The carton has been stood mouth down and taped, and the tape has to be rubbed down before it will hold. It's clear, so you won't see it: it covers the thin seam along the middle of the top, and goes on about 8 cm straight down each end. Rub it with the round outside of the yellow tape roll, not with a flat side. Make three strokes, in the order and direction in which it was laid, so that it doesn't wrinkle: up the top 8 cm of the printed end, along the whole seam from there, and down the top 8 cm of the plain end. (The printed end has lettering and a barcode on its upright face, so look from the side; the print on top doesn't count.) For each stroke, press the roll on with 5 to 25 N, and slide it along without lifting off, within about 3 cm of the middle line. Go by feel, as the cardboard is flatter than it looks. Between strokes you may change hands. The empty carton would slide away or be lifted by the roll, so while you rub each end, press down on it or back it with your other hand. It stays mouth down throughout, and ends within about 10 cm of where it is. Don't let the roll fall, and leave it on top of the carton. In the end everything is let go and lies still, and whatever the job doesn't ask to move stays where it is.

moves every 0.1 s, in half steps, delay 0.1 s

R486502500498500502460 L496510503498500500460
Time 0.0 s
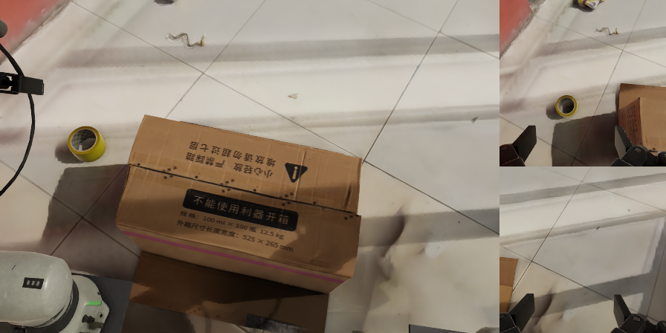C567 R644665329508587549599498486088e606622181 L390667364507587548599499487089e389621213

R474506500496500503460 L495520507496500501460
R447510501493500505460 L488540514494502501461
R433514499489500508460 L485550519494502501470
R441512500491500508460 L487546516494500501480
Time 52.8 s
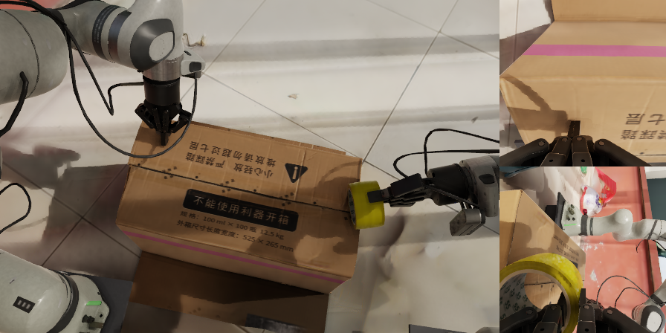C567 R559697318403519487481402496016e616594248 L449719361491590458598500479000e406599298

R510514496 L498508498
R508514497 L498508498
R506514497 L498508498
R506514499 L498510498
R506514499 L498508498
R506514499 L498508498
R506514499 L498508498
R506514499 L498510498
R506514499 L498508498
R506514499 L498508498
R506514499 L498508498
R506514499 L498510498
R506514499 L498508498
R510510496502498498490 L498508498
R512506496502496500490 L498508498
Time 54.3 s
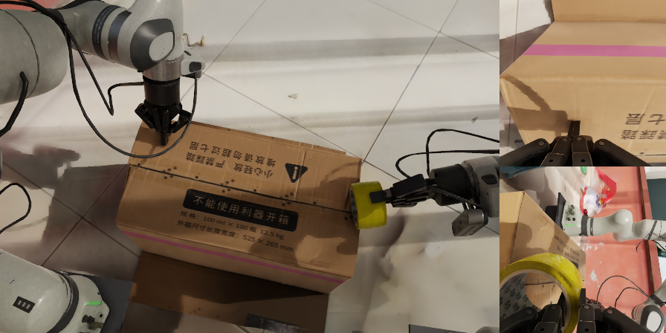C567 R560697318403519487481402496016e616594248 L449719361491590458598500479000e406599298

R517500493507494505490 L498508498
R521494492512492508490 L498510498
R525490492517490515490 L498502498
R525486492521486519490 L498494498
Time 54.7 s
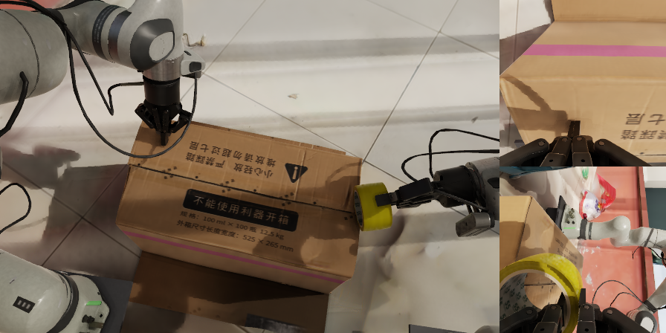C567 R563697317403516484485402489016e617595251 L449719361491590458598500479000e405599298

R525494492524484522490 L501482492502500500500
R525500492526482524490 L502468488506500499500
R525502490527482526490 L509460470516500497500
R525504490527482526490 L515464457522500496500
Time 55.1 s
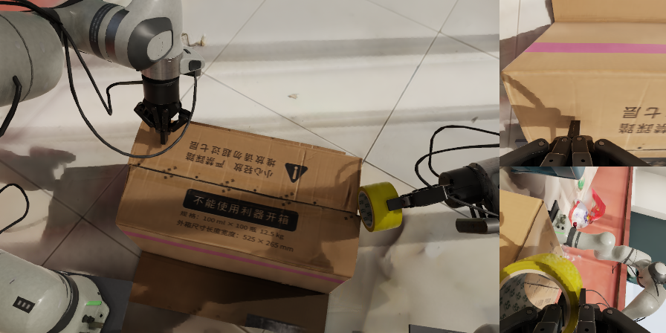C567 R567696314403505475503405470016e621597262 L450716360492592461598500479000e404598293

R525504492526482524490 L520484440532500495500
R525504492526482524490 L523496433535498492500
R525504494527482526490 L523508433535498492500
R523506494527482526490 L520514438531498493500
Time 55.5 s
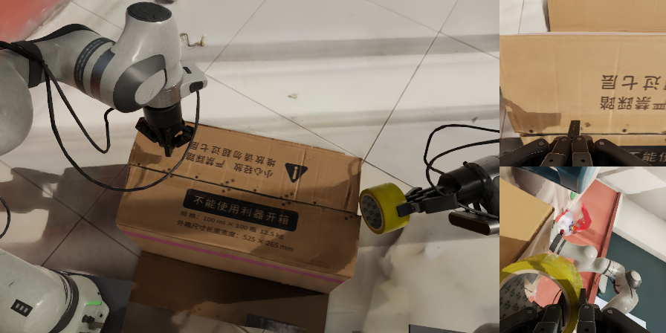C567 R572698312407495463523415454016e625602275 L454713349495598483598501479000e397594273

R523508494527482526490 L515520459523500494500
R523506494528482524490 L511524468517500495500
R524506496526482524490 L504522485508498499500
R524508498527482526490 L501520492
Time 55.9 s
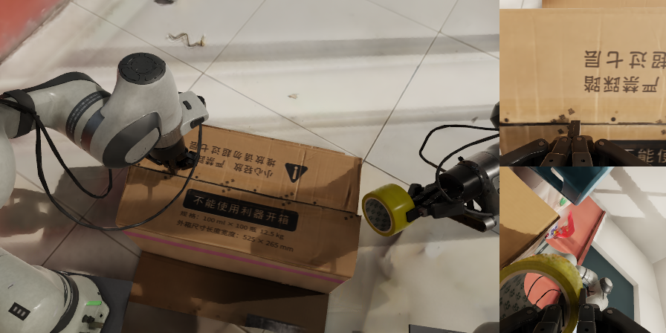C567 R576700310414488450543431442016e628608285 L457717341499600499598501478000e392595260

R520512501527482526490 L497516496
R520516501527482526490 L498514498
R519518503526482524490 L497512494
R517520505527482526490 L497516492
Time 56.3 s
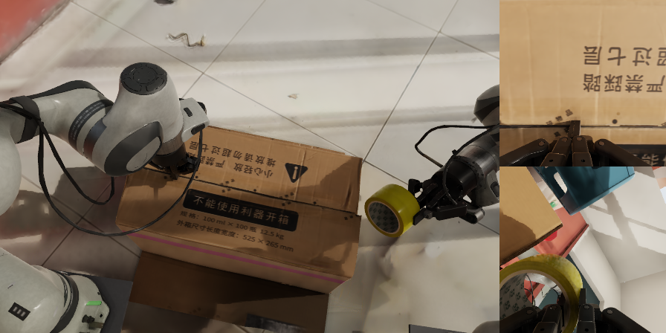C567 R580703310424486437561453437016e630614294 L457720340499600499598501479000e393595260

R514524510527482526490 L497518492
R514524512527482526490 L496522490
R514524514526482524490 L494522491
R514524512526482524490 L494524489
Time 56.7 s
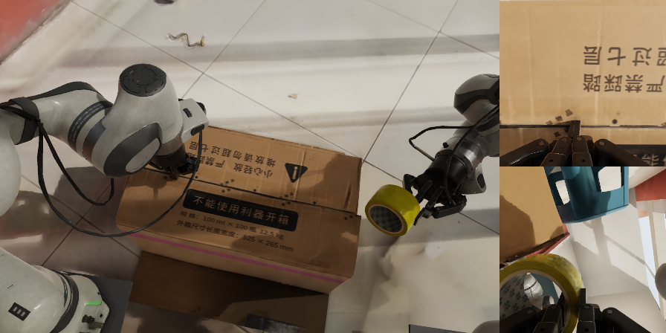C567 R583709312435487425575478438015e631621301 L457720340499600500598501479000e392595260

R512524512527482526490 L494522489
R510524512527482526490 L496522488
R511524514524482524490 L496522488
R511524514526482524490 L494522489
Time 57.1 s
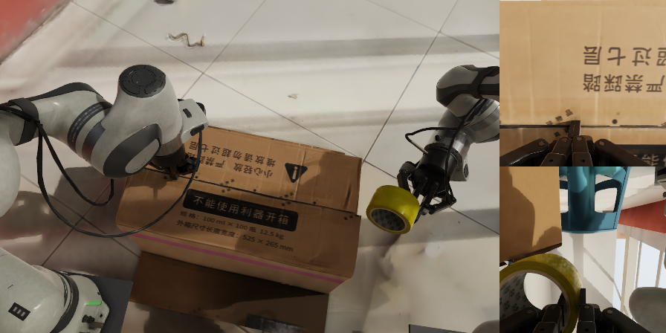C567 R585714314447493416584504446015e630626305 L457720340499600500598501479000e392595260

R507526515524484524490 L494522489
R502526514524484522490 L494522489
R496526513517488517490 L494522489
R492526512514490512490 L494522489
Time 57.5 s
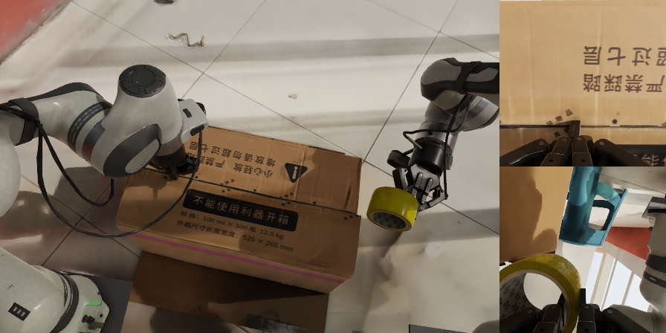C567 R585720316457501410587526459015e630630308 L457720340499600500598501479000e392595260

R495514507507494507490 L494522489
R493510505 L494522489
R488506504501500504490 L494522489
R487510506 L494522489
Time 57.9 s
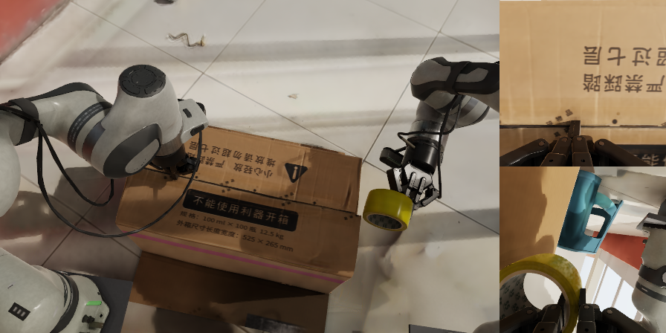C567 R584723318460504408588531463015e628632310 L457720340499600500598501479000e392595260

R485506505 L494522489
R485500507 L494522489
R488498504 L494522489
R490498504 L494522489
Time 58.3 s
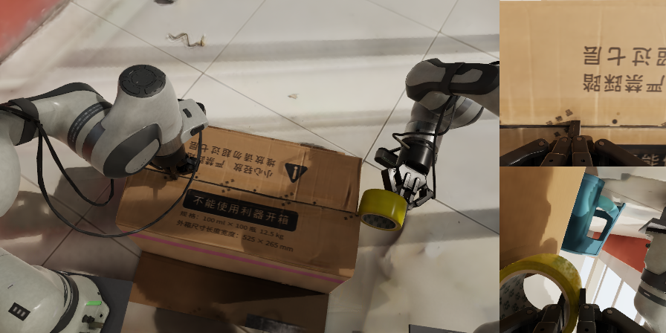C567 R581725318460504408588532464015e628633311 L457720340499600500598501479000e392595260

R488498504 L496522488
R487498504 L496522488
R487498504 L496522488
R487498504 L496522488
R487498504 L496522488
R487498504 L496522488
R487498504 L496522488
R487498504 L496522488
R487498504 L496522488
R487498504 L496522488
R487498504 L496522488
R487498504 L496522488
R487498504 L496522488
R487498504 L496522488
R487498504 L496522488
R487498504 L496522488
R487498504 L496522488
R487498504 L496522488
R488498502 L496522488
R490498502 L496522488
R490500502 L496522488
R492504501 L496522488
R492506501 L496522488
R490510502 L496522488
R490510504 L496522488
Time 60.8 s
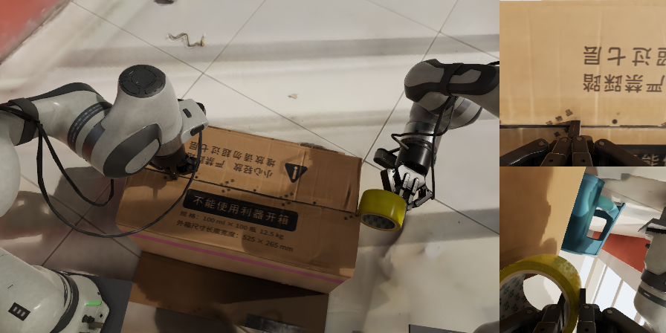C567 R581725318461504408588532464015e628634311 L457720340499600500598501479000e392595260

R490512504 L496522488
R490514504 L496522488
R490514504 L496522488
R490512504 L496522488
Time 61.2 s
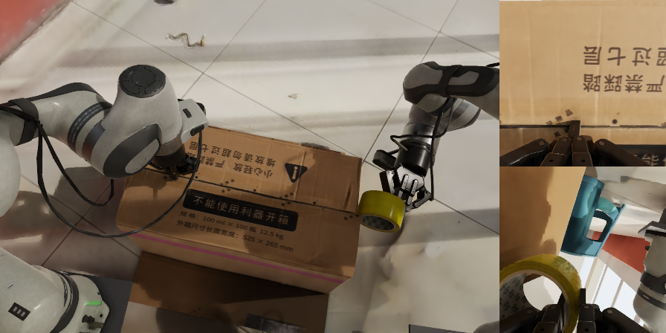C567 R581727318460503408587532463015e628635312 L457720340499600500598501479000e392595260

R491512506 L496522488
R491512506 L496522488
R491514506 L496522488
R490514504 L496522488
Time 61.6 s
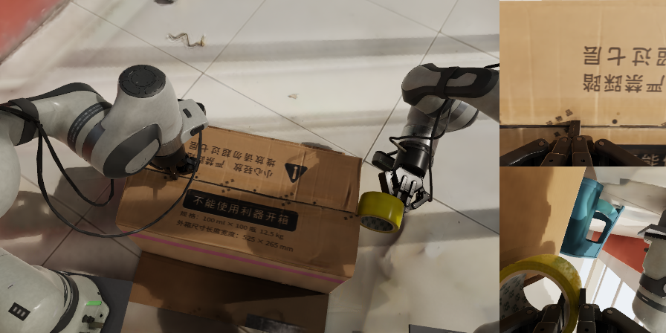C567 R581729318461503408588532464016e628636312 L457720340500600500598501479000e392595260

R490512504 L496522488
R490512504 L496522488
R490512504 L496522488
R490514504 L496522488
